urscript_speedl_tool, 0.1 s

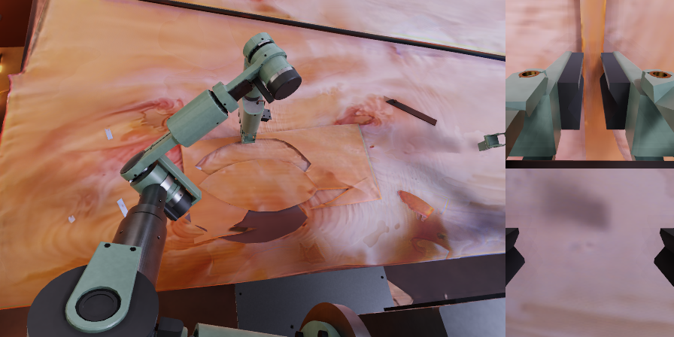R 715 721 445, -2 97 24, 100 -1 9, 75. L 27 735 463, -3 100 9, 15 10 -98, 11. Camera 755, 6 89 44, 100 -6 0

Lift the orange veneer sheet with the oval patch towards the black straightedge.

speedl(in_tool([0.000, 0.000, 0.000, 0.00, 0.00, 0.00]), a=5) # right
rq_move(0) # right
speedl(in_tool([0.008, -0.066, -0.002, 0.00, 0.00, 0.00]), a=5) # left
rq_move(226) # left
